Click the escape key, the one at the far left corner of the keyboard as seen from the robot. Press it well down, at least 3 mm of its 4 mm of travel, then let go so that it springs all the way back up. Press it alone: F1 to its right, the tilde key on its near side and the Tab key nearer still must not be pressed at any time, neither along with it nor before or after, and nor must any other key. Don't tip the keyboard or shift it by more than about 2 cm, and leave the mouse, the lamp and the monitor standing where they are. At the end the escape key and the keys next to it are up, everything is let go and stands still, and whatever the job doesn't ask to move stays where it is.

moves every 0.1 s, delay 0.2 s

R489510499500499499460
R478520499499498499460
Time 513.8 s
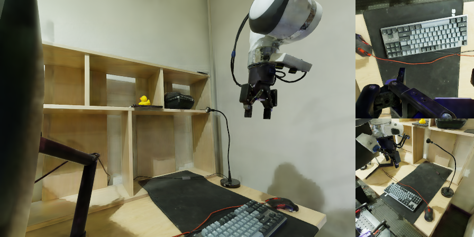C496 R563498367488599508410493457088e612421250

R468528499499498498460
R462534499499498498460
R459536499499498499460
R460535499499498499460
R461534499498498499460
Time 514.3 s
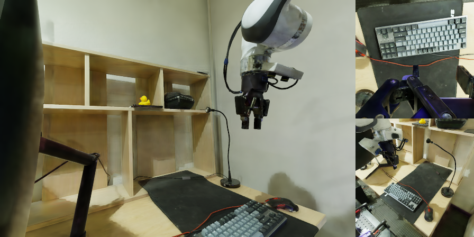C496 R553508366491599507411495454039e609419255

R461534499498499499467
R461533499498499499477
R461535499499499499488
R462536499499498499500
R463535499
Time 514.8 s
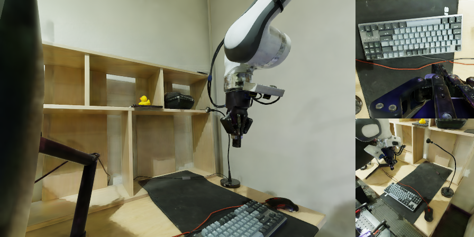C496 R542520366494600505413497452000e603417264

R463536498498498499500
R463537499
R463536499498499499500
R463537501498499499500
R463537502498499499500
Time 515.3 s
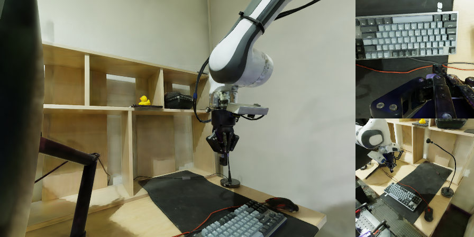C496 R530534365496600504414498449000e595416274

R463537503498498499500
R464538503
R465540504498498499500
R467540504
R469542504499498498500
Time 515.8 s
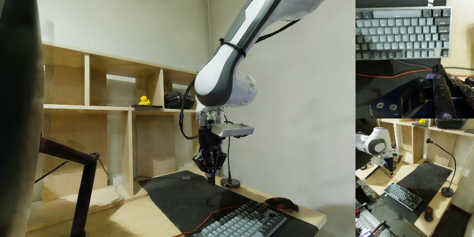C496 R520548364497600502416499446000e585418286

R471543505499498498500
R474541505499498497500
R479531505
R483526506
R487522506
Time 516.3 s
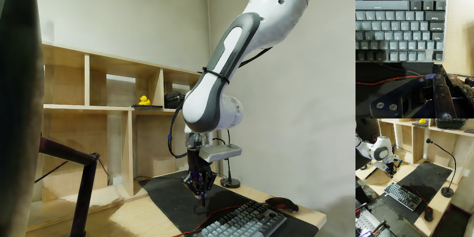C496 R511564363500600499417499444000e574423297

R489519506
R491517505
R491515504
R491512504
R492510504
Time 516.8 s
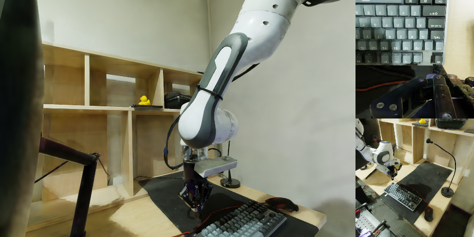C496 R510571364500600499417500444000e570426302

R492509504
R493509504
R493509504
R494506503
R494503504
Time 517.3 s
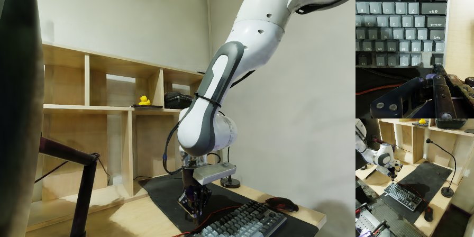C496 R509575364500600499417499444000e568428305

R494501504
R495499504
R495499504
R495499503
R496499503
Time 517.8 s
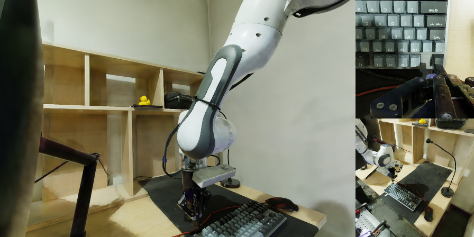C496 R508576364500600499417500444000e567429305

R497500502
hold
hold
hold
R502500500
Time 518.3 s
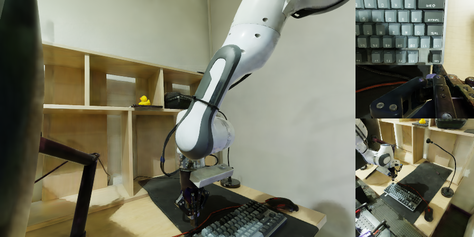C496 R507576364500600500417500444000e566429306

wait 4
R500502498
R500505497
R499507496
R499509495
R498508496
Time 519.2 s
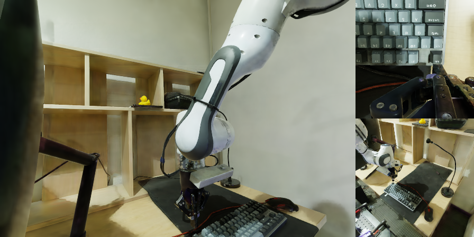C496 R507577364501600500417500444000e566429306

R499509498
R500510499
R500510500
R500511501
R500511501
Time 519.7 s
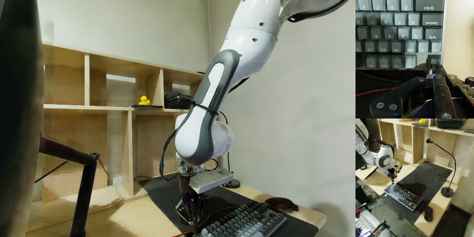C496 R506579363501600499418500443000e564431307

R499511501
R499511501
R499512501
R500500500
hold
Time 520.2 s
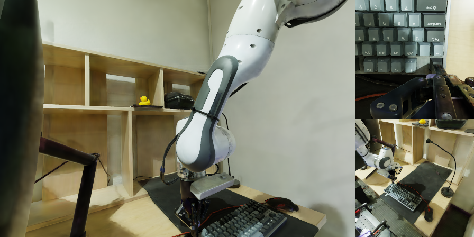C496 R507582363501600500418500443000e563432308

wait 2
R500488500
R500475500
R500458500500500500540
R502443498499500499540
R503439496499500499540
R503440494499500500540
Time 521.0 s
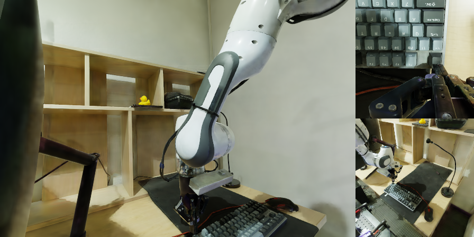C496 R506576365501600501417501444013e566429306

R503457492498500500540
R503475490498500500540
R503489489497500500540
R503497488497500500536
R503499488497500500527
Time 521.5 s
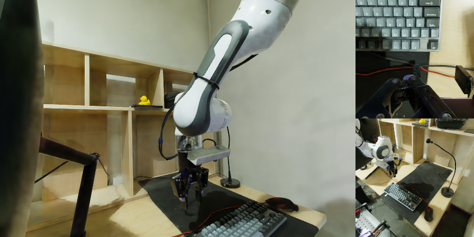C496 R506561366501600502417502444067e572424299

R502498489497500500517
R502497491498499500507
R502496494
R502496497
R503497499
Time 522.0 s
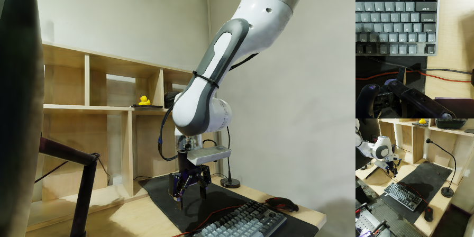C496 R506562363501600500417501444088e572424298

R502498501
R502499501
hold
hold
hold
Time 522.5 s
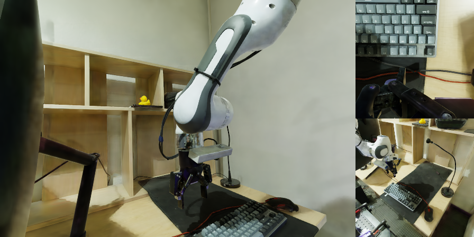C496 R507561363501600500418501443088e573423297

hold
hold
hold
hold
hold
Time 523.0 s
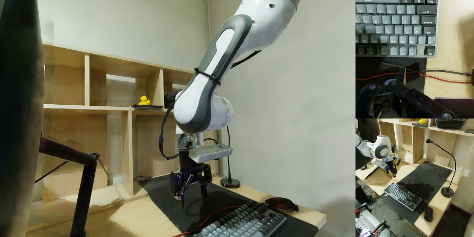C496 R507561363501600500418501443088e573423297

hold
hold
hold
hold
hold
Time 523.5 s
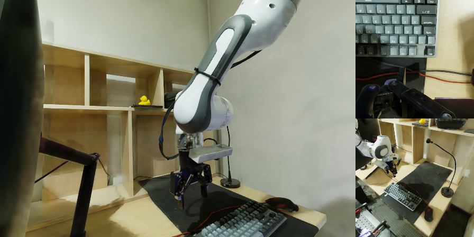C496 R507561363501600500418501443088e573423297

hold
hold
hold
hold
hold
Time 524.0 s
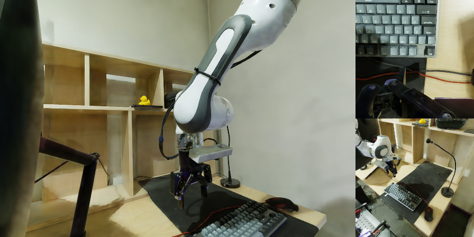C496 R507561363501600500418501443088e573423297

done
